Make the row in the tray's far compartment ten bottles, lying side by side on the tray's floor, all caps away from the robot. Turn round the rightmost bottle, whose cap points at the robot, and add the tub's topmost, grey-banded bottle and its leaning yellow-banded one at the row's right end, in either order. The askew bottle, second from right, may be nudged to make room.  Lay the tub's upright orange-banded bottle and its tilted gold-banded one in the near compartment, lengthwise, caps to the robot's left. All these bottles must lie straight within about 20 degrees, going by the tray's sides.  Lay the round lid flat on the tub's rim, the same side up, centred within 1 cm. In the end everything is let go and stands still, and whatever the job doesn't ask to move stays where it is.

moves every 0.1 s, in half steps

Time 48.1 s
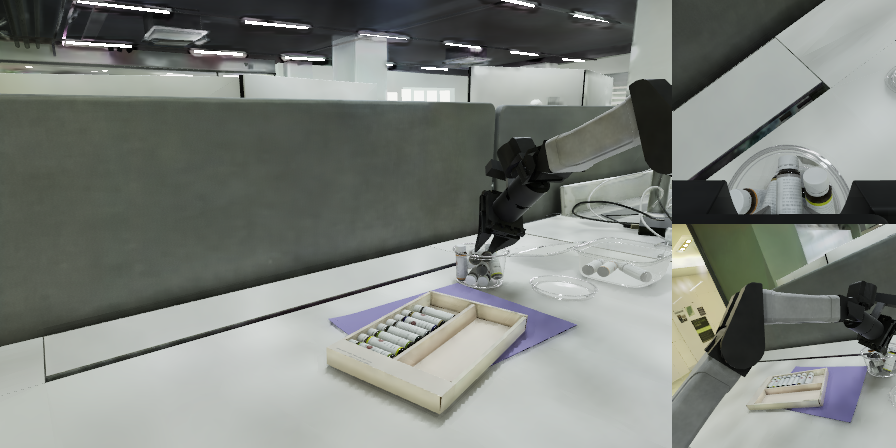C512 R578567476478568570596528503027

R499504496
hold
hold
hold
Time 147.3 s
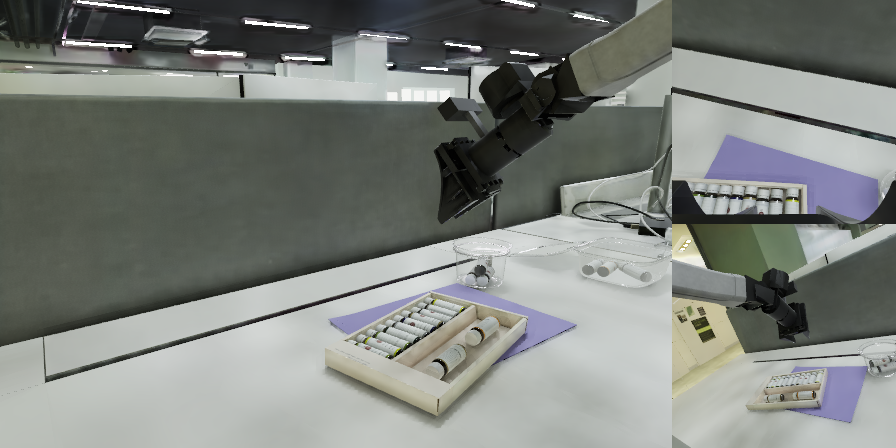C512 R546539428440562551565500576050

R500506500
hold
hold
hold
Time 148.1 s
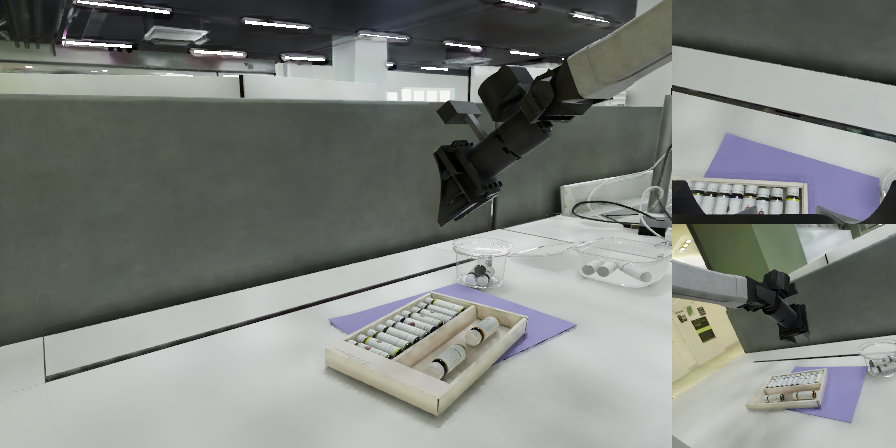C512 R546539428440562551565500576050

hold
hold
hold
hold
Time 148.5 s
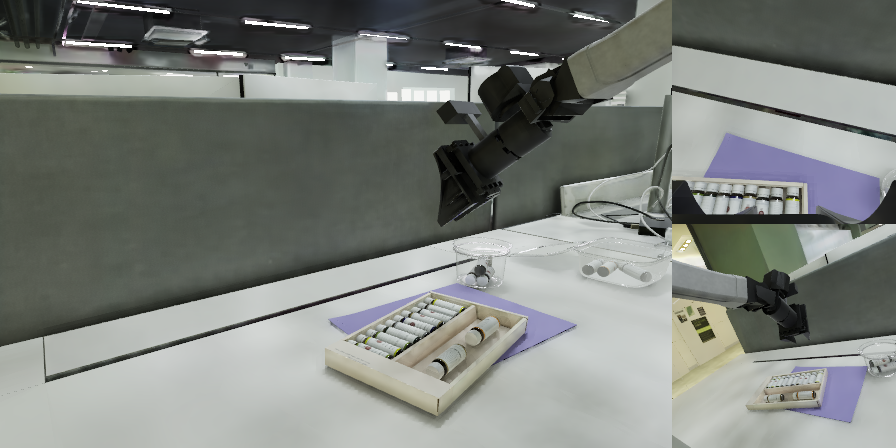C512 R546539428440562551565500576050

hold
hold
hold
hold
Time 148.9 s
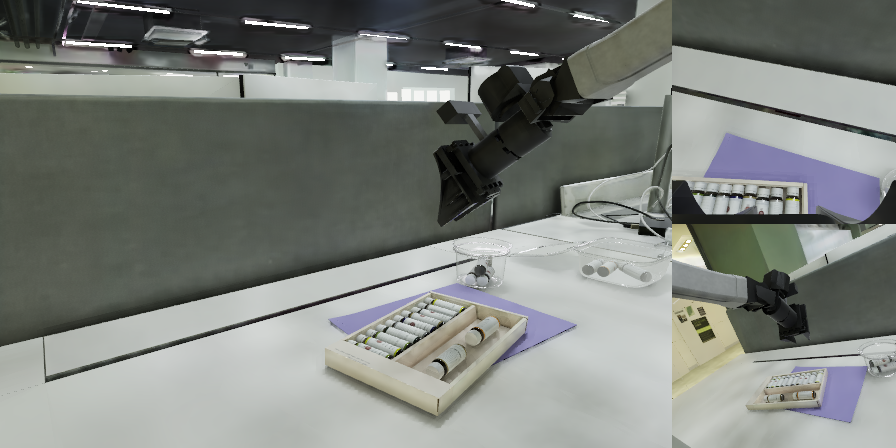C512 R546539428440562551565500576050

done
